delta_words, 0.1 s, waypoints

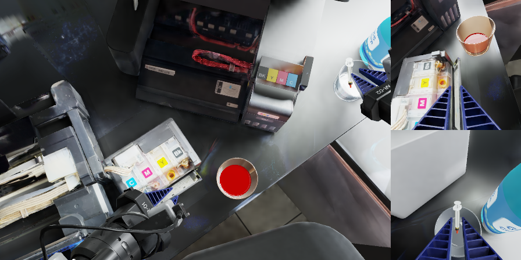R 323 856 291, -43 60 68, 85 0 53, 18. L -45 869 55, 54 63 56, 53 27 -80, 17. Camera 929, 0 98 20, 100 0 0

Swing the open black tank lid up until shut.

R right 2 up 4 near 5 tipleft 1 close 1 L left 10 up 5 away 14 tipaway 0 close 1
